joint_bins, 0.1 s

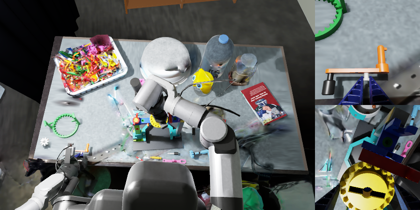R joints -103 -23 80 -62 -89 89 31, 437 -20 282, 10 -20 -97, -85 -52 2, 82. L joints 15 62 -32 -104 -26 22 2, 299 375 52, 72 -3 -70, -1 -100 3, 11. Camera 39 -12 1326, 40 0 -91, 5 -100 2

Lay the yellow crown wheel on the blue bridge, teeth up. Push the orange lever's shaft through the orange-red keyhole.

128 128 128 129 128 128 128 165 128 128 128 128 128 128 128 0
